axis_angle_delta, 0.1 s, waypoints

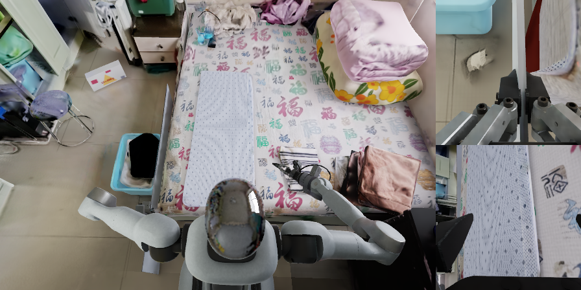R 475 -282 333, 61 56 -56, -9 -65 -75, 98. L 278 471 95, 54 1 -84, 2 -100 1, 5. Camera -112 26 1620, 49 3 -87, 3 -100 -1

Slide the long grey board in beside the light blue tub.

right position: 0.1 0.1 0.1; rotation: -0.11 -0.18 -0.98 0.1; gripper: 9.8
left position: 0.2 0.1 0.9; rotation: 0.66 -0.27 0.70 0.6; gripper: 0.0
